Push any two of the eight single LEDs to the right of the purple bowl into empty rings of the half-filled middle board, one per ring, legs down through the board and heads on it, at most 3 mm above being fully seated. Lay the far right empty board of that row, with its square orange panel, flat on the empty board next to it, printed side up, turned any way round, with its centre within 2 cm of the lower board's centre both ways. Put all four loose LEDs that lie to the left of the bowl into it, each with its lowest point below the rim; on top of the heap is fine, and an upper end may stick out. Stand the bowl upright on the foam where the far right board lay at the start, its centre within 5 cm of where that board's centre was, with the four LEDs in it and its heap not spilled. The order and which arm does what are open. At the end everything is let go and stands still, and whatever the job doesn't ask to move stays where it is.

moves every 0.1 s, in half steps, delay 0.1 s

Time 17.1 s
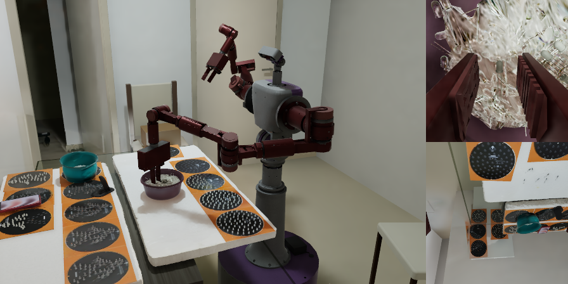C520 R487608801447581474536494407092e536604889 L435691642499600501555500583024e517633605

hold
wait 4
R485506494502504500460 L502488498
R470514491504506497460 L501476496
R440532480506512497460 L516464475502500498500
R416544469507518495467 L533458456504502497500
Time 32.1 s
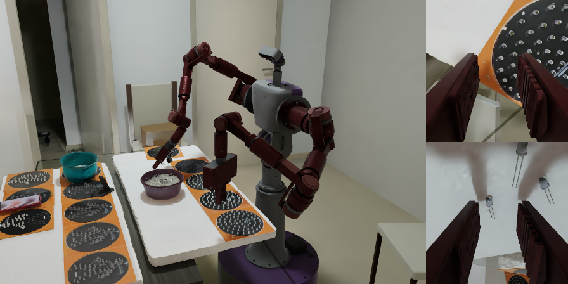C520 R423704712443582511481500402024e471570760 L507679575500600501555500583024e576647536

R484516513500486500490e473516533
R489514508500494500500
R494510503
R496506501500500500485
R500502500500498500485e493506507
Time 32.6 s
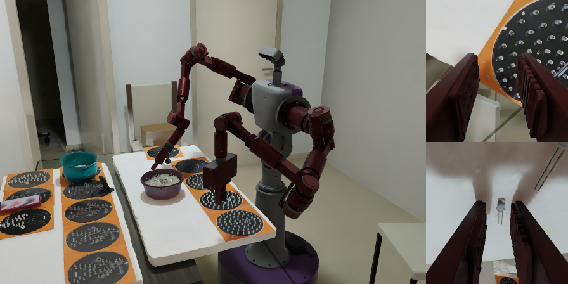C520 R420708715443582507488500401009e467572764 L507679575500600501555500583024e576647536

hold
hold
hold
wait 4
R504492497497502496497
R508484497495504495497
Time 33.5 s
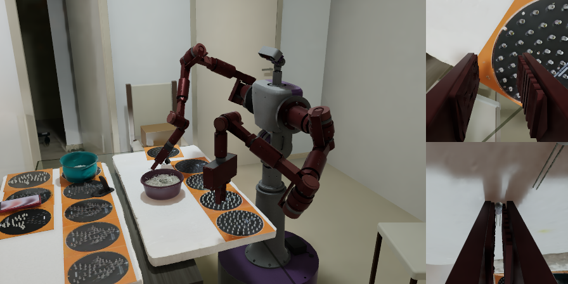C520 R420707715443582507488500401004e466572766 L507679575500600501555500583024e576647536

R531472489484510487497
R551462479472516476497
R567464475462520468497
R581466472457524462497
R585470474457524461497
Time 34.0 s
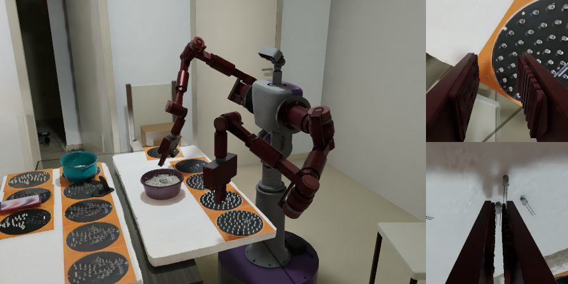C520 R430701711458590495477484404004e465568779 L507679575500600501555500583024e576647536

R587474473459524458497
R594480478460524454497
R594484480460522454497
R597490484462524452497
R601494487465526449497
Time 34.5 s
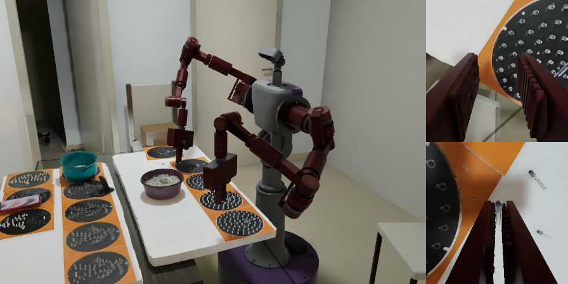C520 R458694703494592461443465425004e460576809 L507679575500600501555500583024e576647536

R600502494469526448497
R601506497471526448497
R602514503475528447497
R601520508477528447497
R584524506482524454497
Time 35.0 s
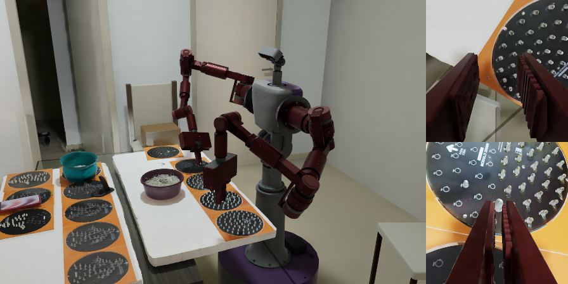C520 R485696702522573435415482451004e457596830 L507679575500600501555500583024e576647536

R566526505488520463497
R538522498494514479497e497544507
R515520493498506490497e492518489
R503512491
R501508494
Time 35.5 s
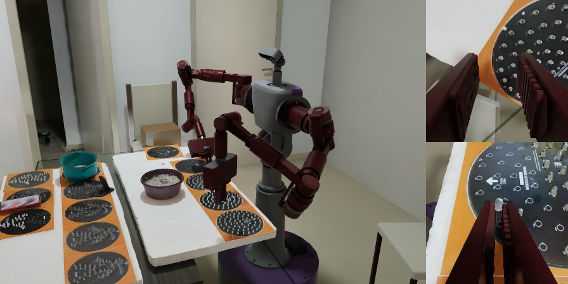C520 R497701701529561426407499463003e457611836 L507679575500600501555500583024e576647536

R499504496
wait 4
R502502500
R502504500
R500504498
R500506498
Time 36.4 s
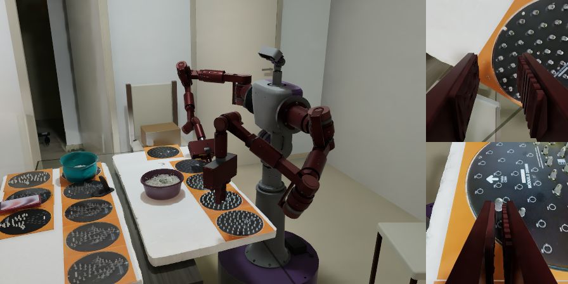C520 R497702701529561426407500463003e456612834 L507679575500600501555500583024e576647536

R500506498
hold
hold
R500504498
R500506498
hold
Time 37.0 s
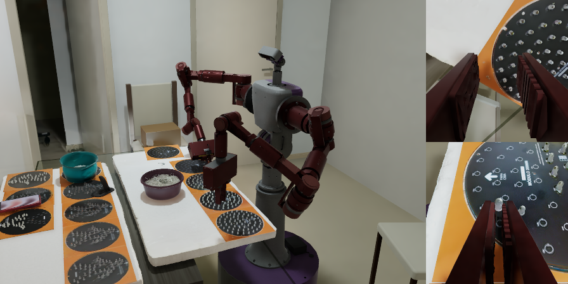C520 R497703700529561426407500463004e456613834 L507679575500600501555500583024e576647536

R498504500
R500506500
R500500500
R500500500
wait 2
R500500502
R500498502
R499500504
R499502506
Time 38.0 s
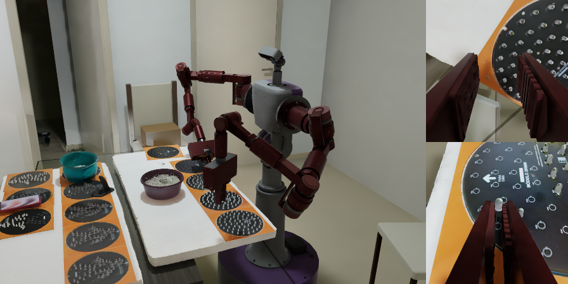C520 R497703699529561426407500463004e456613833 L507679575500600501555500583024e576647536

R501502504
hold
R500504500
R500506500
R500504500
R500504500
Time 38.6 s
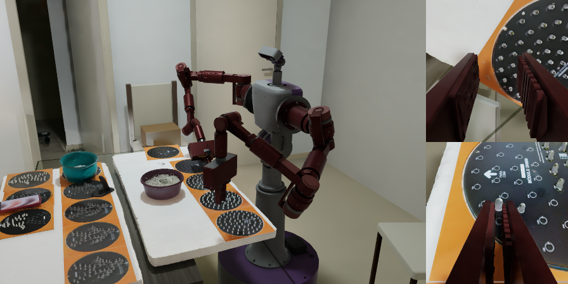C520 R497704700529561426407500463004e456614834 L507679575500600501555500583024e576647536

R500504498
R500506498
R500506500
R500506500
R500504498
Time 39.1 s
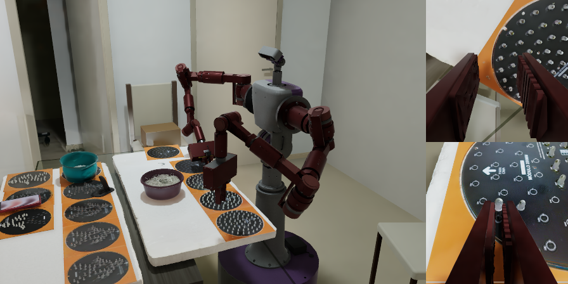C520 R497705700529561426407500464004e456615834 L507679575500600501555500583024e576647536

R500504500
R500504500
hold
hold
hold
